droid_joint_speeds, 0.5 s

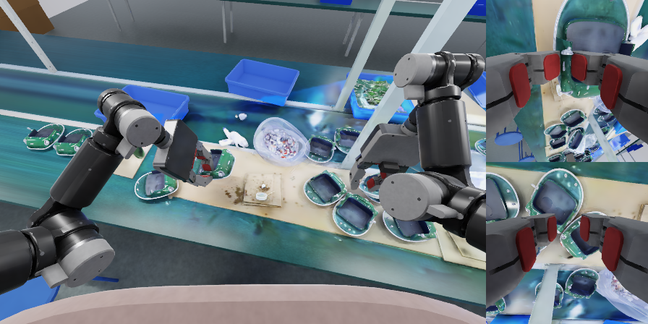R joints -34 108 -81 67 -20 -121 8, 451 -420 190, 1 0 -100, 17 98 0, 42. L joints -127 -112 125 -80 -9 99 -124, 515 113 173, 24 -30 -92, 94 -17 30, 14. Torso joints 130. Base. Camera 77 1 808, 61 -2 -79, -1 -100 1

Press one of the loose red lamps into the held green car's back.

[0.00, 0.00, 0.00, 0.00, 0.00, 0.00, 0.00, 0.60, 0.00, 0.00, 0.00, 0.00, 0.00, 0.00, 0.00, 0.88, 0.000, 0.047, 0.011, 0.093]
